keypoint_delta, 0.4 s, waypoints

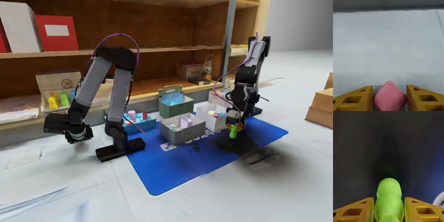R 317 393 708, -12 98 -14, -85 -3 53, 25. L -395 419 676, -36 65 67, 88 0 48, 28. Camera 449, 0 39 92, 100 0 0

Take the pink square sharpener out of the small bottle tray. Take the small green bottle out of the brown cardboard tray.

R500510498503500500510502495 L499500500498500498506500502
